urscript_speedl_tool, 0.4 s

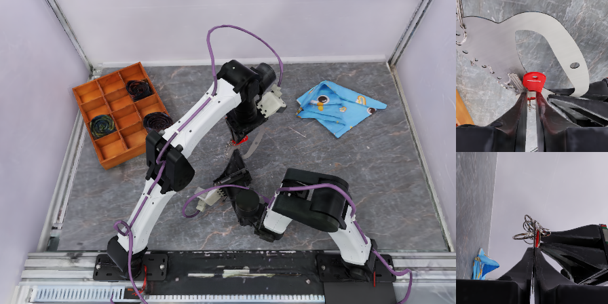R -11 835 455, -36 0 93, -19 -98 -7, 2. L 0 810 498, 11 99 6, 50 0 -87, 8. Camera 955, -3 87 49, 100 4 0

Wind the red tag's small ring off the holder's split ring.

speedl(in_tool([0.000, -0.001, -0.001, 0.00, -0.01, 0.00]), a=5) # right
rq_move(255) # right
speedl(in_tool([0.000, 0.001, 0.001, 0.00, -0.01, 0.00]), a=5) # left
rq_move(229) # left
